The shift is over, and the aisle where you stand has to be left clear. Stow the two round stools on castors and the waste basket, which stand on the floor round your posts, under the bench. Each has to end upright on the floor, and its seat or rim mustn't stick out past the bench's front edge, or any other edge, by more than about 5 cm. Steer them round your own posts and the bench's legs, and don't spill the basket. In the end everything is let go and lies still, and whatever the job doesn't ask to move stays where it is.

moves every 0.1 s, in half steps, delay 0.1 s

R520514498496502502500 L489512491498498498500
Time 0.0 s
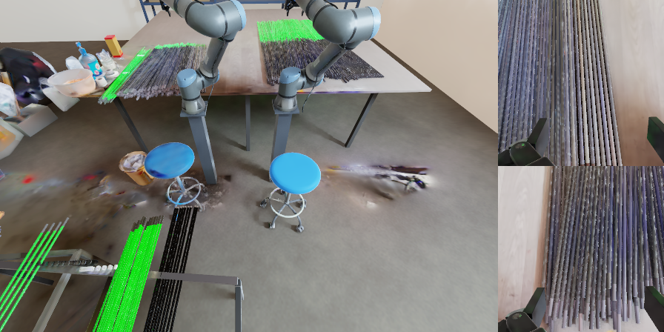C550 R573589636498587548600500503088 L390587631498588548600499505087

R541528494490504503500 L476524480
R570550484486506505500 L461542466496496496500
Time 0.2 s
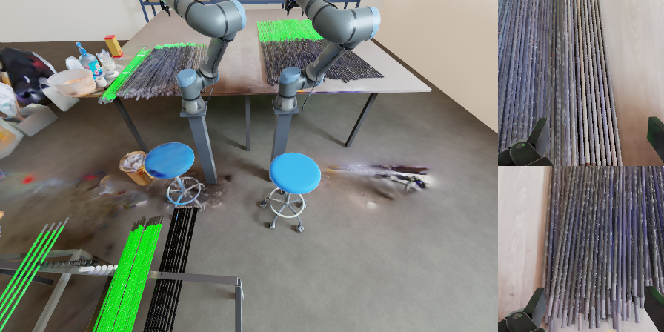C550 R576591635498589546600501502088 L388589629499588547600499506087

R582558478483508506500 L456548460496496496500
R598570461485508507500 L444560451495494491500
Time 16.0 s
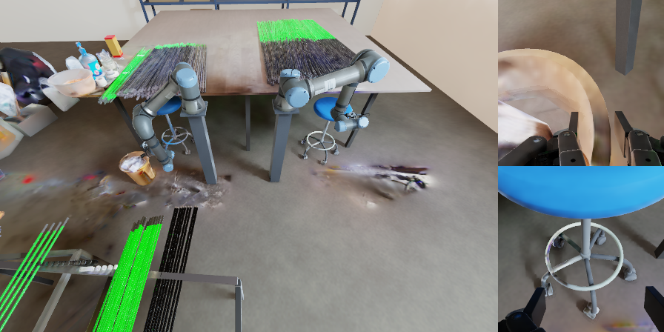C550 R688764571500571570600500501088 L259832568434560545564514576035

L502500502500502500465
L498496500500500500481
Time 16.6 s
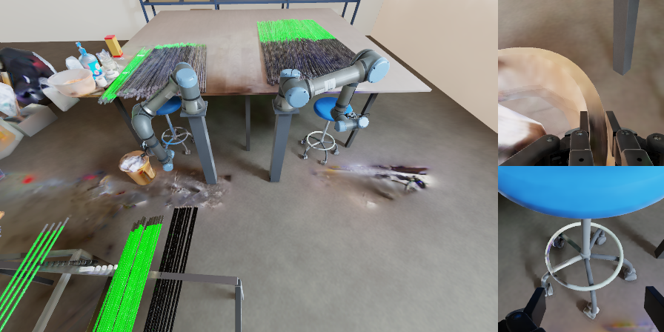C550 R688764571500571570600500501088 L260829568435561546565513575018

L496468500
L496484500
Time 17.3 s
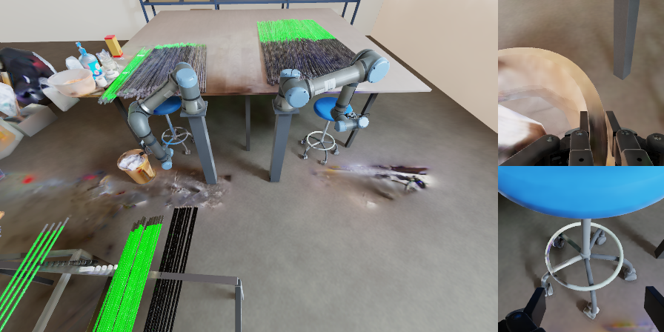C550 R688764571500571570600500501088 L260825568435560546565513575018

L508500501500504500490
L520500500500510500490
L538502500500518500490
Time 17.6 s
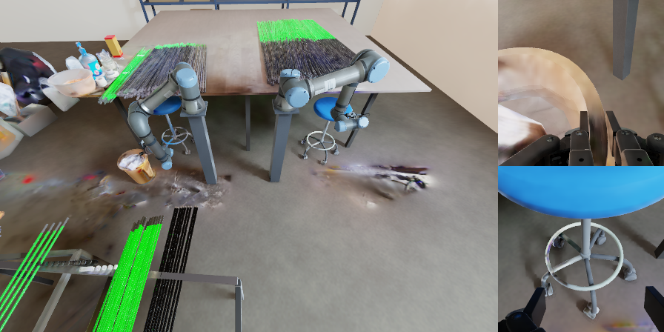C550 R688764571500571570600500501088 L261825568436560547566514573018

L548500499500522500490
L564500502500528500490
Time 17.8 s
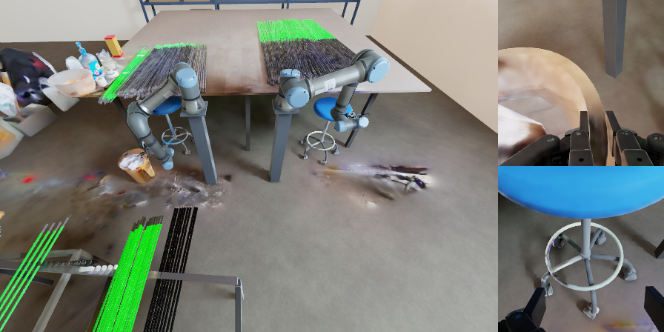C550 R688764571500571570600500501088 L265825568439560551571514569018

L574500503500530500490
L584500504500534500490
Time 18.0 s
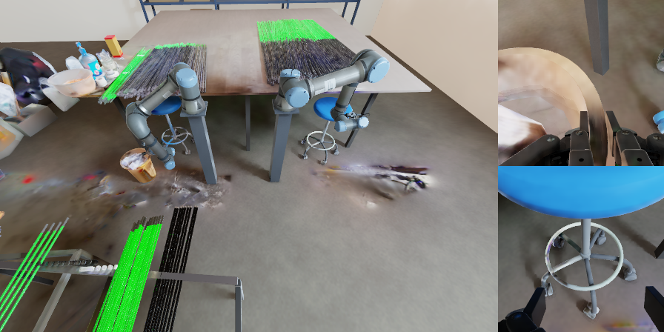C550 R688764571500571570600500501088 L272825569444560557578514561018

L586500504500534500490
L588500504500534500490
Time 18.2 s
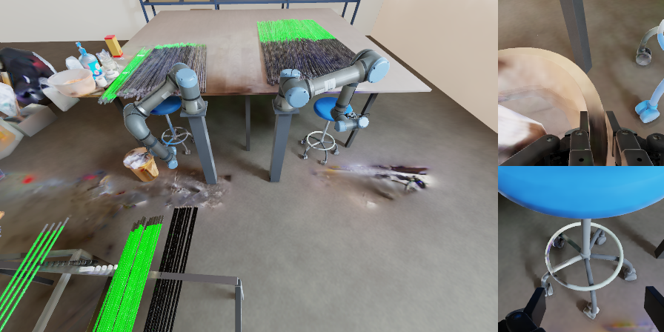C550 R688764571500571570600500501088 L279825569451560563584514553018

L588500504500532500490
L590500504500530500490
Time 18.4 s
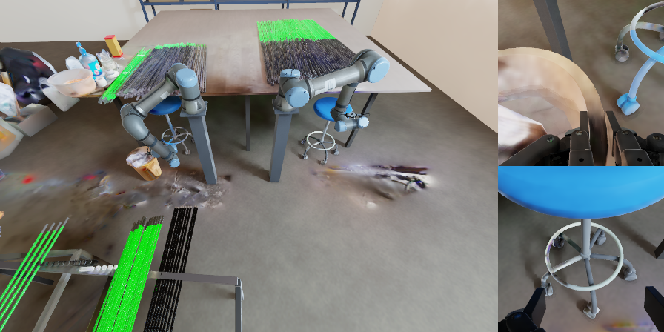C550 R688764571500571570600500501088 L287825570457560567589514544018

L592500507500530500490
L596500505500532500490
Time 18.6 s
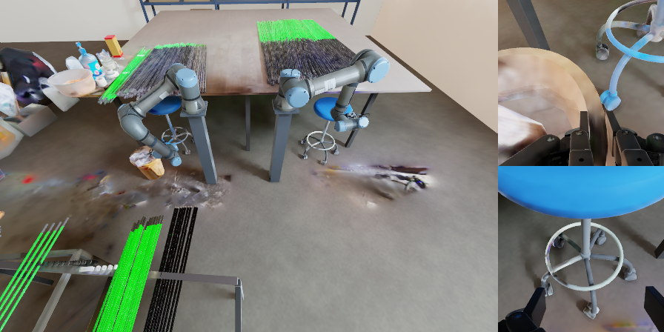C550 R688764571500571570600500501088 L295825570464560571593514535018

L600500503500534500490
L606500500500538500490
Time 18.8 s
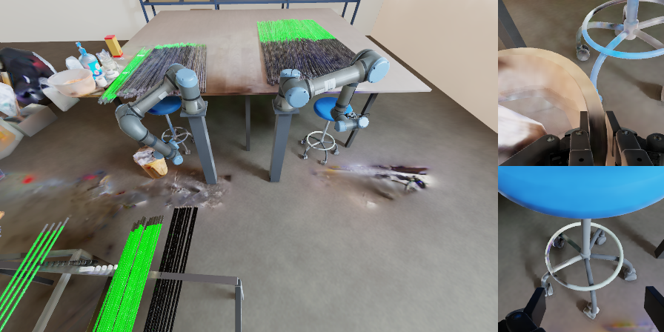C550 R688764571500571570600500501088 L304825571472560575596514525018

L612500500500540498490
L617500497500542498490
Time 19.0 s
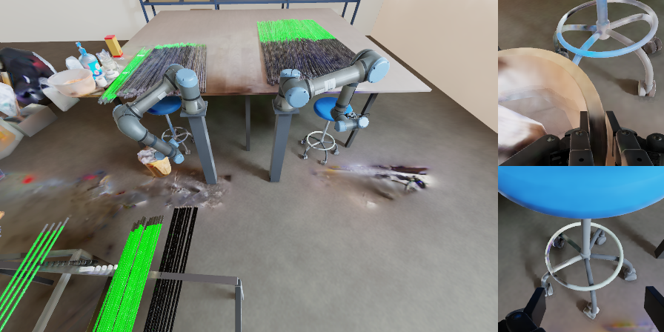C550 R688764571500571570600500501088 L314825571481561577598514512018

L617500495500542498490
L615500491502542500490
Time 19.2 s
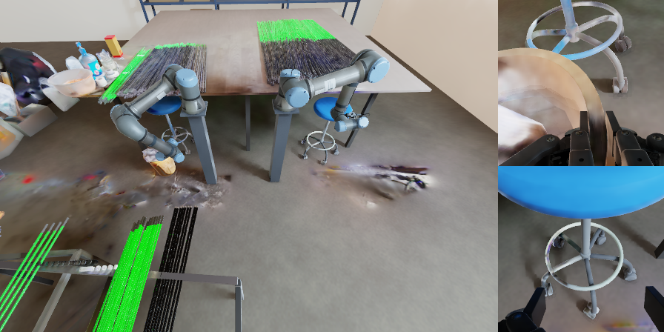C550 R688764571500571570600500501088 L325825570492561579599514499018

L611498490502542500490
L607498490500542500490
